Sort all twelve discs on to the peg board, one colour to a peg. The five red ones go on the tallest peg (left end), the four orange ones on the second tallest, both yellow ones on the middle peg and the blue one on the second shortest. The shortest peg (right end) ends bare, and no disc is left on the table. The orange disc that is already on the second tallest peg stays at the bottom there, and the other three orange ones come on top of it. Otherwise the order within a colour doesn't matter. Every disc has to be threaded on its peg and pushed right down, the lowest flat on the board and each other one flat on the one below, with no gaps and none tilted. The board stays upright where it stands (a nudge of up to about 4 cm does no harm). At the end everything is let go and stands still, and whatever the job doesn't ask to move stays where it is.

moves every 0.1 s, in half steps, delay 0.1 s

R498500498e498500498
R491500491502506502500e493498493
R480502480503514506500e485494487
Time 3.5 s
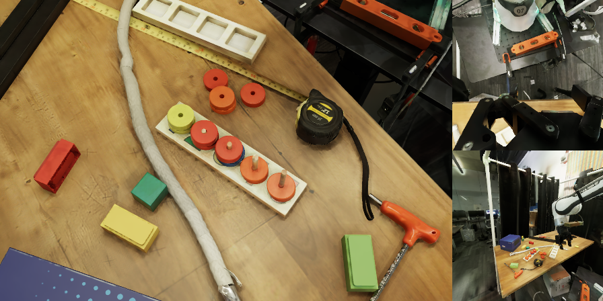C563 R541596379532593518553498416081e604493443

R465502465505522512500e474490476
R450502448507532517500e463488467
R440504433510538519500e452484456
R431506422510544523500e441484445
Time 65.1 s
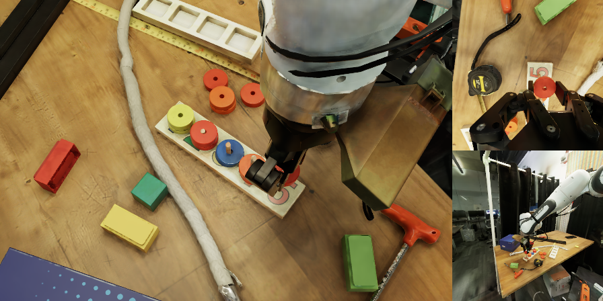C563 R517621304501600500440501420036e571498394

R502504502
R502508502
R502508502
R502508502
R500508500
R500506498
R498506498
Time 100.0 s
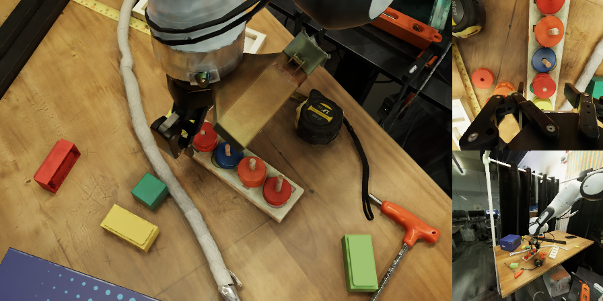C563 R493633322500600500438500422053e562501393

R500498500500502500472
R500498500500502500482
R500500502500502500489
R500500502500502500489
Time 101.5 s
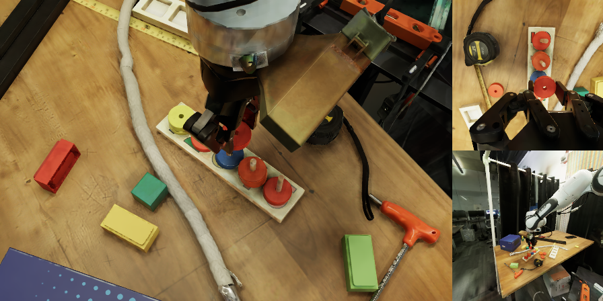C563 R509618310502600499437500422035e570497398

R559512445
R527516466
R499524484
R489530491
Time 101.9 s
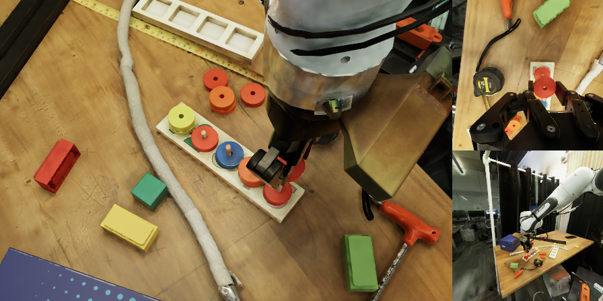C563 R518618304502600499437500422035e572497396

R485528493
R485522491
R485516489
R483512488
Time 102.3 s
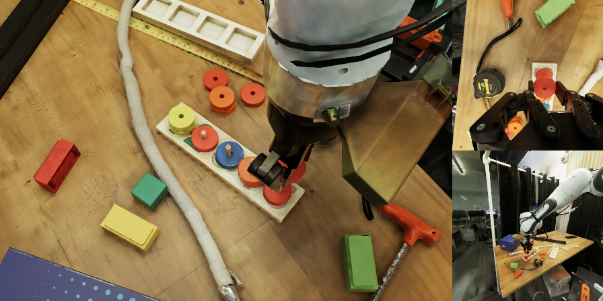C563 R519620304502600500437502423035e571498395

R483512488
R487512489
R491510491
R495508494
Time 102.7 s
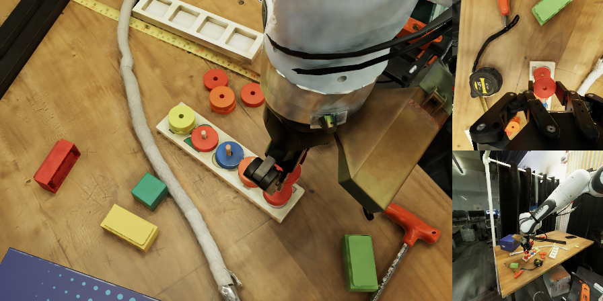C563 R517621303500600501437501422035e571499394

R498502496
R498498500
hold
hold
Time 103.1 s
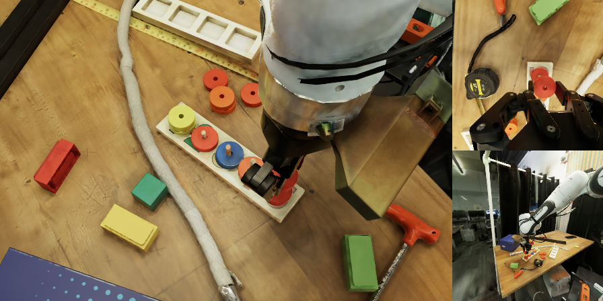C563 R516622302500600500437500422035e570499393

hold
R504498502
R504498502
R502498502
R502498502
R502498504
R502498504
R502498504
R502498504
R502498504
R502498504
R502500504
R502500504
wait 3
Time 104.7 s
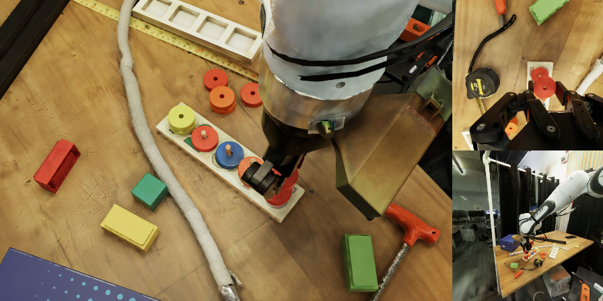C563 R517621303500600500437500422035e570499393

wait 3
R500502500
R498506498
R498506498
R498506498
R498506498
R498506498
R498506496
R498506496
R498506496
R498506496
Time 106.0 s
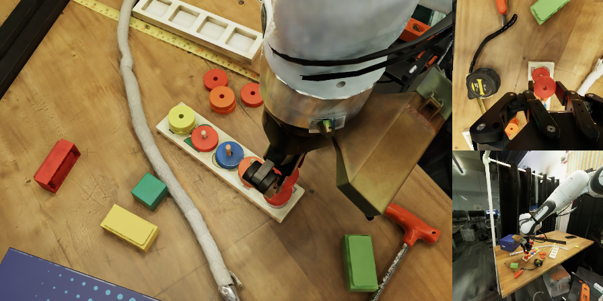C563 R517622303500600500437500422035e570499393

R498506498
R498506498
R498506498
R498506498
R498504498
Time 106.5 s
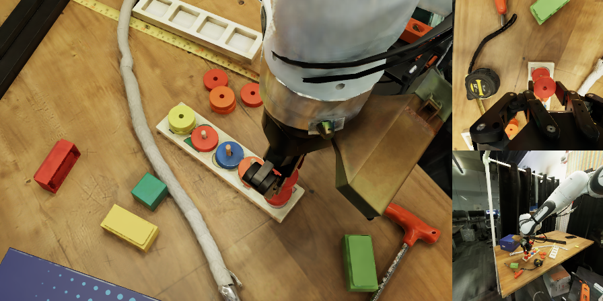C563 R517623303500600500437500422035e570499393

R498504498
R498504498
hold
hold
R498498498
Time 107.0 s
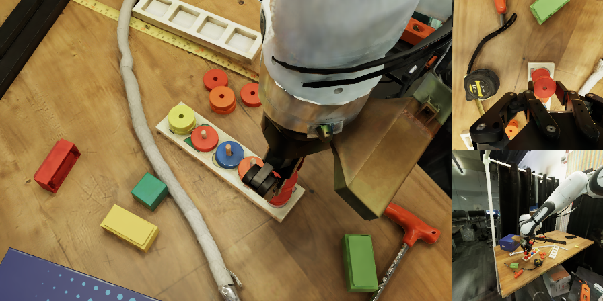C563 R517624303500600500437500422035e570499393

R498496498
hold
R500500498
hold
R500504500
R500504500
R500504500
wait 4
R502514500
R504526504
R504534504
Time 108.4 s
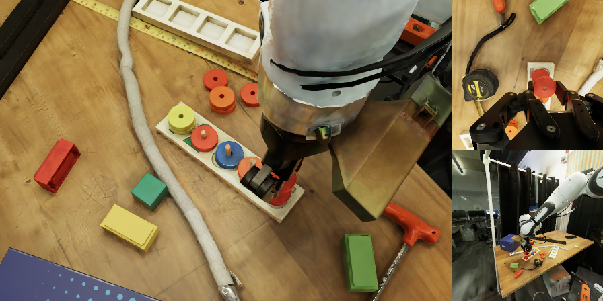C563 R516625303500600500437500422035e569500392

R504540504
R505538506
R505534506
R505526506
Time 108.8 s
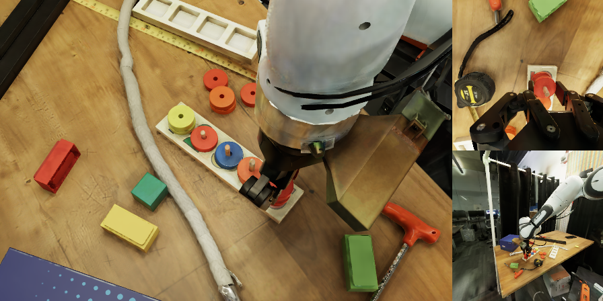C563 R516630302500600500437500422035e568501389

R504520504
R504512504
R506506505
R505502506
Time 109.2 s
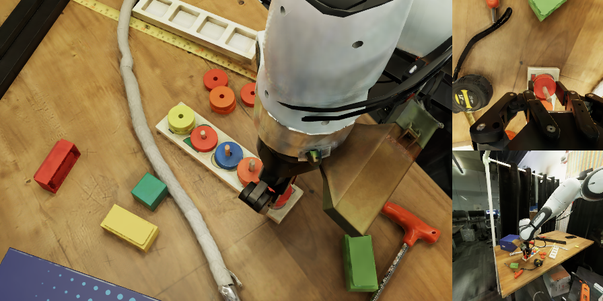C563 R516632302500600500437500422035e568502388

R505502506
R505502506
R505502506
R505502506
R505502506
R505502506500500498530
R505502506500500498530
R505502506500500498530
